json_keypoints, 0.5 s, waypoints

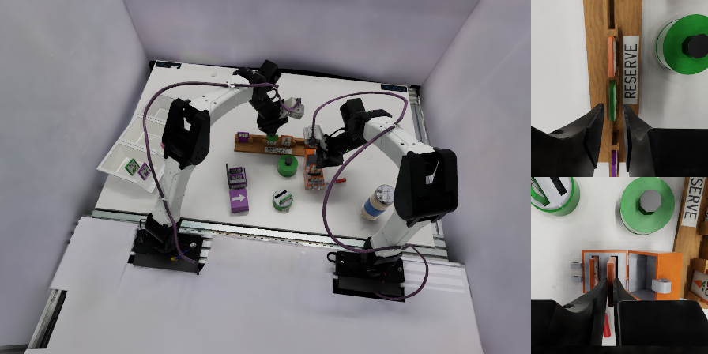R 286 -130 103, -10 65 -75, 99 15 0, 5. L 406 23 98, 1 -53 -85, -100 -1 -1, 21. Camera -198 5 891, 47 3 -88, 11 -99 2
{"right": {"points": [298.3, -208.9, 192.4, 273.3, -132.3, 102.6, 298.5, -128.4, 102.5]}, "left": {"points": [404.1, 86.7, 199.2, 385.0, 22.4, 97.6, 426.1, 22.7, 98.0]}}

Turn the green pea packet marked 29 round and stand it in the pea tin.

{"right": {"points": [298.3, -209.0, 194.3, 275.8, -132.4, 104.1, 295.5, -129.4, 103.9]}, "left": {"points": [403.6, 87.9, 201.6, 384.8, 23.7, 99.8, 426.7, 24.2, 100.4]}}
